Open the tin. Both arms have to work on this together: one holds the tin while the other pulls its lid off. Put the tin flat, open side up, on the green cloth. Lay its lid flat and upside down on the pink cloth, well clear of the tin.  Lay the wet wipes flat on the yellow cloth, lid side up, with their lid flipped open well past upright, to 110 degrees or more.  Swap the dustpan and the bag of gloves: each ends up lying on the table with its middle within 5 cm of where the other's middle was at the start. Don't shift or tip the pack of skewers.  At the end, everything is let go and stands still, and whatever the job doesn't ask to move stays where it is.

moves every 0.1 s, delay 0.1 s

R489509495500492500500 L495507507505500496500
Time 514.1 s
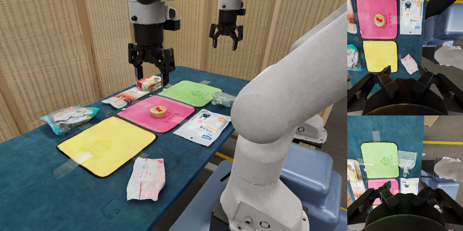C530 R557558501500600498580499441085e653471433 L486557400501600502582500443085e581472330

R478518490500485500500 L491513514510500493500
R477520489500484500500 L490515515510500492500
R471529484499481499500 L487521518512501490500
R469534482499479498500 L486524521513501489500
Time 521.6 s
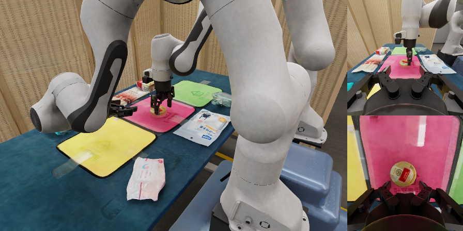C530 R488622474500600500558500581085e575482465 L458596441556527578581500442085e500489381

R485510506
R484511506
R484510507
R485511506
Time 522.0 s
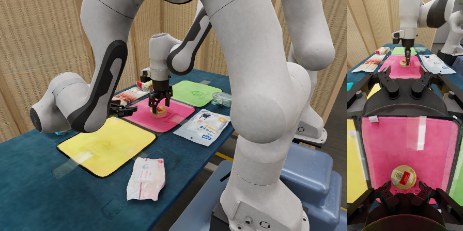C530 R486622475500600501558499581085e574483466 L458596441556527578581500442085e500489381

R487511505
R490511503
R492511502
R493510501
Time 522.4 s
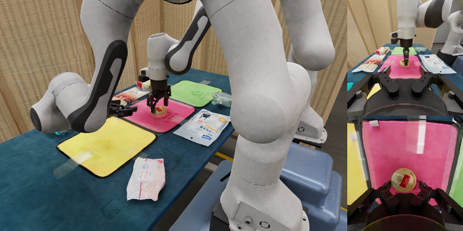C530 R485622476500600501558500581085e573484466 L458596441556527578581500442085e500489381

R493510501
R493509501
R494509500
R497508500
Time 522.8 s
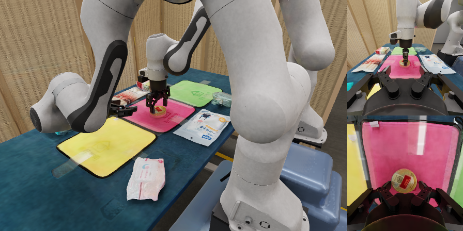C530 R483623477500600500558499581085e571485467 L458596441556527578581500442085e500489381

R499505500
hold
R501498500
R501496499
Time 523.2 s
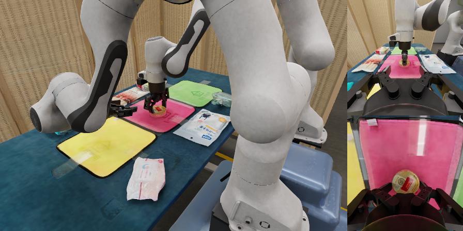C530 R482625477501600500558499581085e570486467 L458596441556527578581500442085e500489381

R501496499
R501496499
R501496499
R501496499
R502496499
R502496499
R502497499
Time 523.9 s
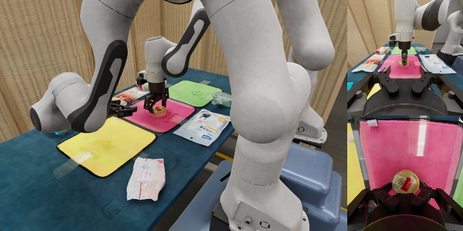C530 R482625477501600500558500581085e570486468 L458596441556527578581500442085e500489381

R502498499
R503498499
R503498499
R503499499
R503499499
R502500499
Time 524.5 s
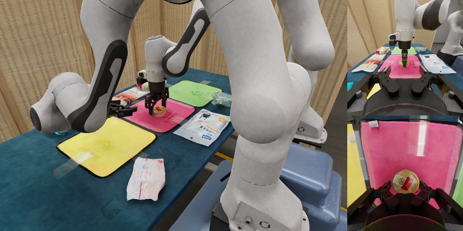C530 R482624477501600500558500582085e570486467 L458596441556527578581500442085e500489381

hold
hold
R499500500500500500460
R499500500500500500460
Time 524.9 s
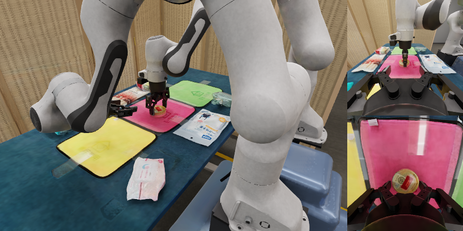C530 R483624476501600500558499582083e571485467 L458596441556527578581500442085e500489381

R499500500500500500460
R499502500500500500460
R500502500500500500460
R499502500500500500460
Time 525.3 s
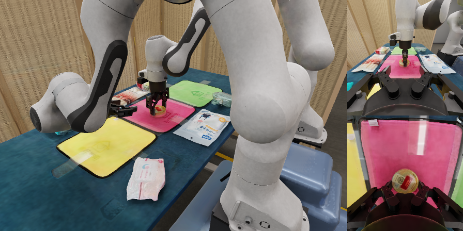C530 R483624476501600500558499582074e571485467 L458596441556527578581500442085e500489381

R498501500
R498501500
R498501500
R498501500
R498492500
R498484500
R498475501
R499468501
R502467502 L508505512502500499500
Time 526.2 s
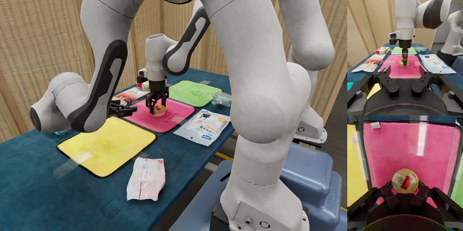C530 R482621476500600501558500582074e572484467 L458596441556527578581500442085e500489381

R504468503 L516509524503500498500
R505472503 L522514535504499497500
R506480502 L518513530504498497500
R507482502 L519516531505497497500
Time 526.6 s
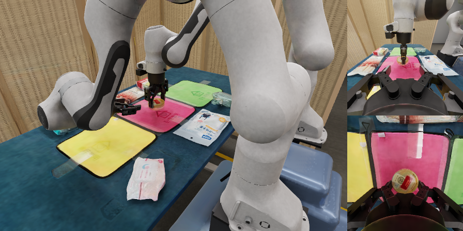C530 R482613478499600502558499582074e576481466 L463597448558525577580499440085e501490383

R508483503 L519518531505497496500
R508481503 L519519533506496497500
R508483503 L515518527506497498500
R508483502 L514517525506497498500
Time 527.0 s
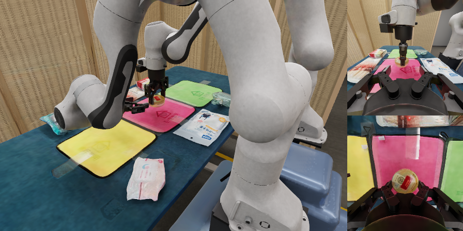C530 R482610479500600502558499581074e578480466 L469600457559521578580498440085e501491386

R508484501 L511515521506497499500
R508486500 L508514519505496499500
R508487500497500499490 L506513517505496500500
R508488499497500499490 L504512515505496500500
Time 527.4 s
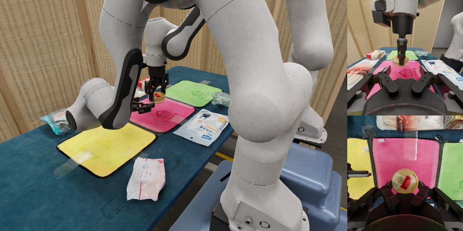C530 R482607481500600503558498581074e579478466 L473602463560518578580497440085e500493388

R508490498497500499490 L503511513505496500500
R509490497497499499490 L502511511504497500500
R509491497497499499490 L501511510504497500500
R509490497497499499490 L501510510504497500500
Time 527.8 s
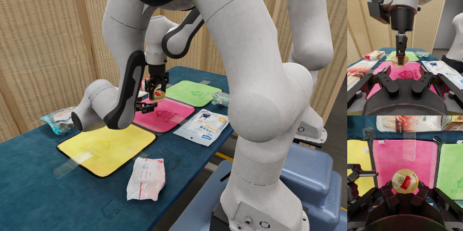C530 R482606481499600503559498581074e580478466 L476603465560517578580497439085e500494390

R508490497497499499490 L500510511504496500500
R508491497497499499490 L499510510504496501500
R508492496497500499490 L497510508504497501500
R508493496497500499490 L496509505504497501500
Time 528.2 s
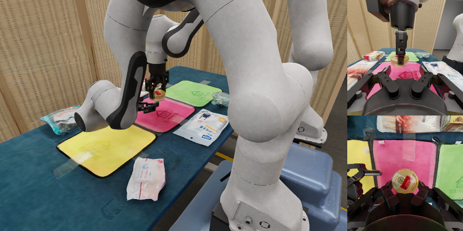C530 R483605482499600503558498581074e581477466 L477604467560516578580497440085e500495390

R508494496496500499490 L495508504504497501500
R507494496496500499490 L495508504504497501500
R506494497497500499490 L495507504504497501500
R504495498 L496507503503497501500
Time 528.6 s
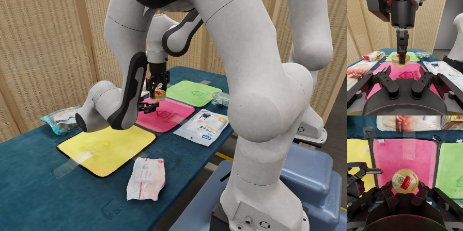C530 R484604481500600501558500581074e581477466 L476605468559515580581499441085e500496391

R502497498 L497505502
R501500498 L498502501
R500502499
R499502500 L500497500
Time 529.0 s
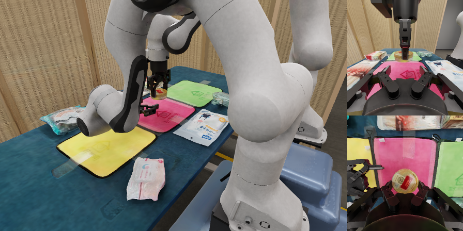C530 R485603480500600500558500581074e583476466 L476607468557514581582500442085e499497391

R498502500 L500496500
R498501501 L501497499
R498501501 L501497499
R498501501 L501498499
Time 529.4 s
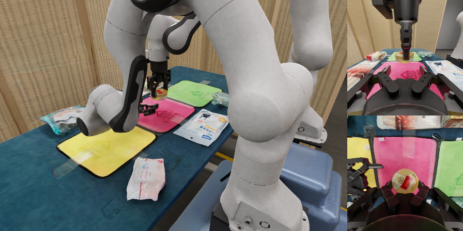C530 R485603480500600500558500581074e583476466 L475606469557514581582500442085e499497391

R498501501 L501498498
R498501501 L500499498
R498501501 L500499498
R498501501 L501499499
R498501501
R498501500 L502499499
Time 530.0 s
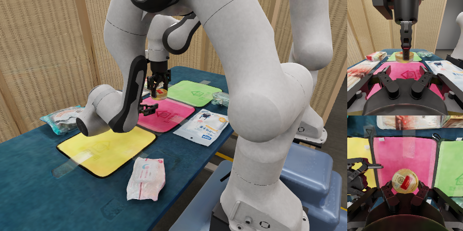C530 R485603481500600500558500581074e583476466 L475606468557514581582500442085e499497392

R498501500 L502499499
R498501500 L502499499
R498501500 L502499499
R498501500
R498501500 L508500512
R498501500 L513500522
R498501500 L513500524
R498501500 L515502527
R498501500 L513504525
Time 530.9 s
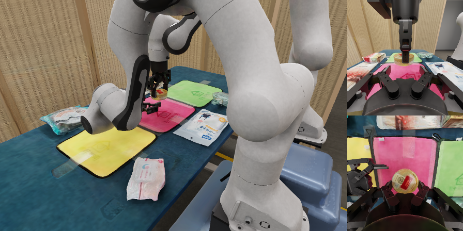C530 R485604481500600500558500581074e583476466 L480606474558512580581501441085e501497393

R498501500 L510504523
R498501500 L506504518
L504504515
L503504513
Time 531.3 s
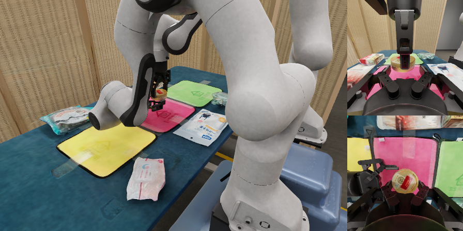C530 R484604481500600500558500581074e582476466 L483606479559513580581501441085e502497395

L502504512
L503504513
L504505513
L505505514
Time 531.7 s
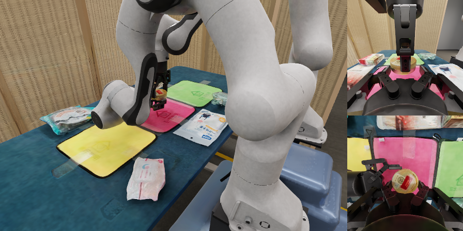C530 R484604481500600500558500581074e582476466 L484607481558513581581501442085e503497396

L505505512
L504504510
L502504508
L501504507
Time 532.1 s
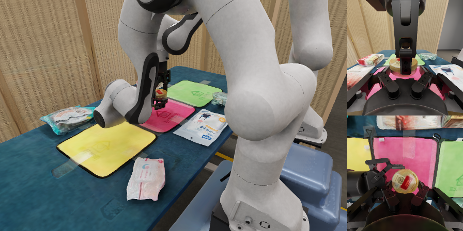C530 R484604481500600500558500581074e582476466 L485607482558513581581501442085e503497397

L501504506
L501504506
L500504505
L499502504
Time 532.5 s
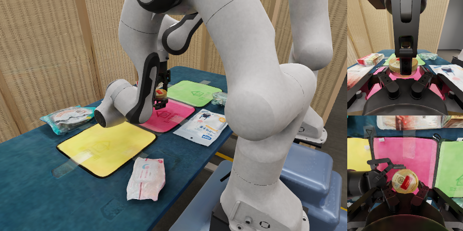C530 R484604481500600500558500581074e582476466 L486607483557514581581500442085e503497397

L498501502
L497501501
L497501500
L497501500
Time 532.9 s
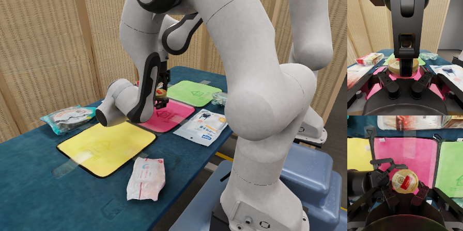C530 R484604480500600500558500581074e582476466 L486608484557514581581500442085e503497397

L497501499500500499460
L497501499500500499460
L498501499500500500460
L502501499501501499460
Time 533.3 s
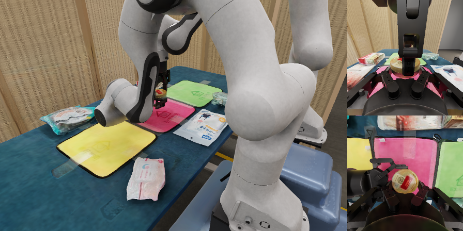C530 R484604480500600500558500581074e582476466 L485607484556514581582500443073e503498397

L503501499501501500460
L503501499501501500460
L502501499
L502501499
L502500499
L502500499
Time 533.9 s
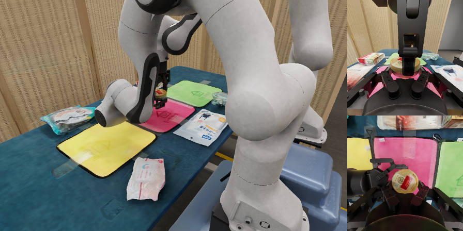C530 R484604480500600500558500581074e582477466 L485608484557514581582499443073e503498397

R501494500 L502502499
R501489500 L502504499
R501484500 L502506499
R501479500 L502508499
R501473500 L501507499
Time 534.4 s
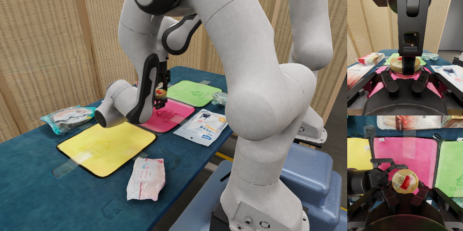C530 R484604480501600500559500581074e583476465 L485608484557513581582499443073e502499397

R500470500 L501507499
R502472500 L499504499
R504478498 L497500500
R505483497 L496497501
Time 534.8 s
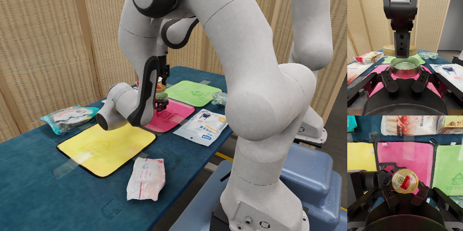C530 R483596481499600501559500581074e585474465 L486611484558513581582499442073e502500398

R506486497 L496496501
R505487496 L497497500
R505486496 L498498499
R505488496 L499499498
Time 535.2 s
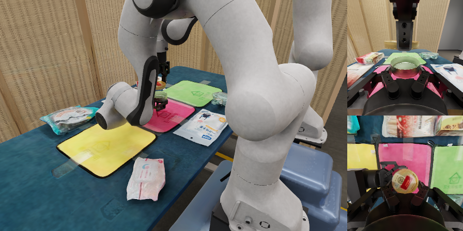C530 R483594482499600501559499581074e587474464 L485610485557513581582500442073e502500398

R505491496 L500499498
R505493496
R505495496
R505496495
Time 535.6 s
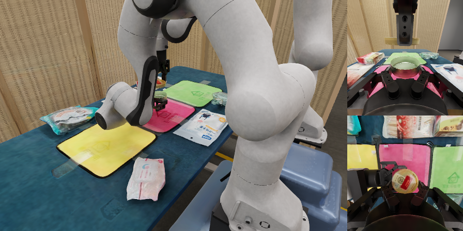C530 R483592482499600502559499581074e587473464 L485610484557513581582500442073e502500397

R505496496
R504496496
R502496497
R501497499
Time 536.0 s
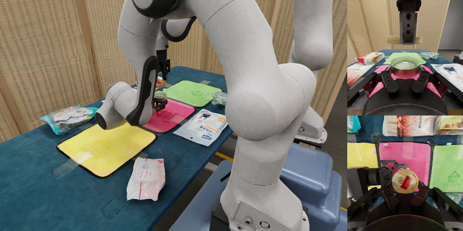C530 R484592481500600500559500581074e588473464 L485610484557513581582500442073e502500397

hold
hold
R500501502
R500502501
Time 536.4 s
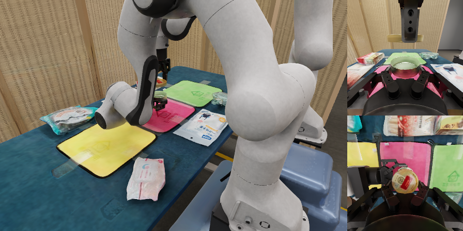C530 R484591481500600500558500581074e588473463 L485609484557513581582500442073e502499397

hold
hold
hold
hold
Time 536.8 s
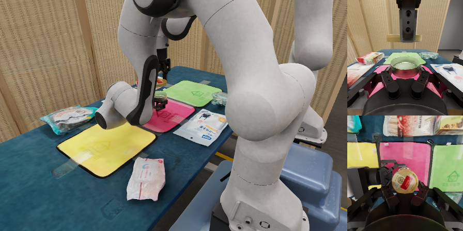C530 R484591480500600500558500581074e588473464 L486610484557514581582500442073e502499397

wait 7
R508494510495500504490 L503500505
R515485520490500507490 L506501510
R520480527488500509490 L509501514
R526475532489500511490 L516501524497500501490
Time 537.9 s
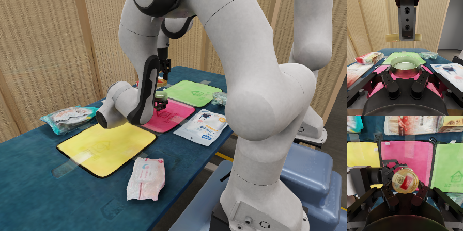C530 R485591482498600492558507581074e590472465 L486610485558514580581500442073e503499398

R528473530490500512490 L522500534496499502490
R528474525490500512490 L526499542495498503490
R523479516493500510490 L522497537496498501490
R523484515493500509490 L522498537495498501490
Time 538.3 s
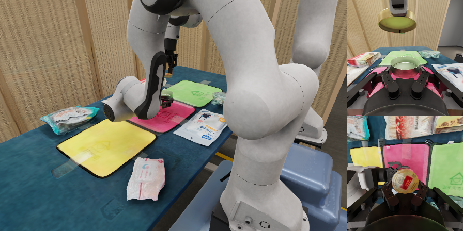C530 R491584493486596477557526578074e597469466 L494611494559521578580502440073e507498401

R523487514491500509490 L521499536495497501490
R524488516489500509490 L521500540494496501490
R522489515491500507490 L517499534495496500490
R522490516491500507490 L519499537495497500490
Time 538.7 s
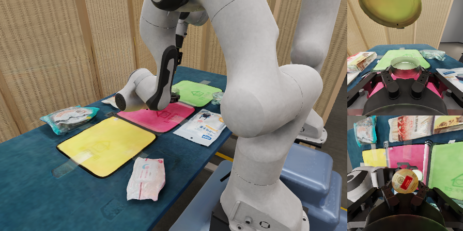C530 R496582498478592467554540574074e601468467 L502611502557528577580502440073e513496404

R521491514490500508490 L520499539495497501490
R521491514489500509490 L522500543494497501490
R519493512491500508490 L518499537496497500490
R520494513491500508490 L520499539496497500490
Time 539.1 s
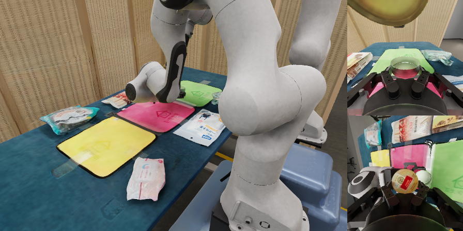C530 R500580503470585457550552569074e602468469 L509612512556535575580502440073e518495407

R519495513490500508490 L520500540495496501490
R520496513488500509490 L522502543494496501490
R516498512491500507490 L518502537496496500490
R516501515489500508490 L520506539496497500490
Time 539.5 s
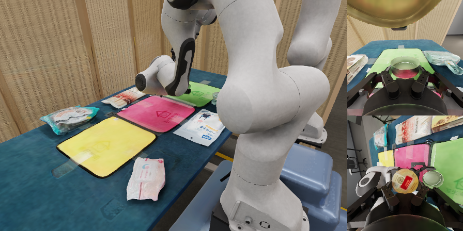C530 R504579507463577448545563563074e604468471 L516611521554541573580502440073e523496410

R516503516488500509490 L520512540496497500490
R515503516487499509490 L519517541496497499490
R518504523484499511490 L518530540497497498490
R519503528481500513490 L515541537498497497490
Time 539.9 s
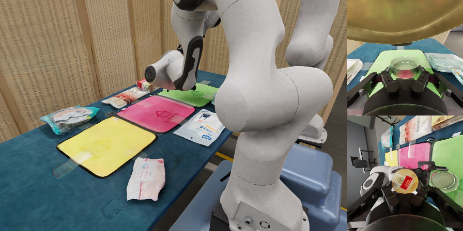C530 R510579510457566439539575554074e603470476 L523612529553546571580503440073e527498414

R519503533479500515490 L509544530499497497490
R520505536478500516490 L503543524500496496490
R520506537478500516490 L498531519501496496490
R519507536477499516490 L496519516502496497490
